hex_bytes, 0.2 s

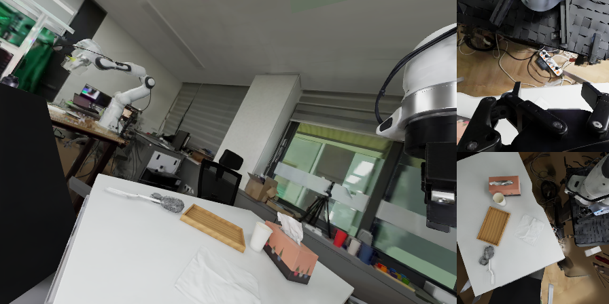R 310 -50 217, 14 98 -12, -80 4 -59, 88. Camera 291, -4 -8 100, 90 -44 0

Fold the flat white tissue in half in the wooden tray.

76C7E98248077E377A000
